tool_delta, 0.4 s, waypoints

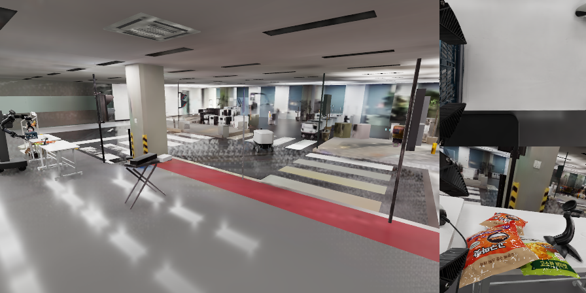R -4549 992 5333, 85 31 42, -16 93 -34, 71. L -4835 902 5721, 17 98 -5, -63 7 -78, 79. Camera 1100, 0 22 98, 100 0 0

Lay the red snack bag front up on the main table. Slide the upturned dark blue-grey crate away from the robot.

R518533512499512501501 L499498500500500500501
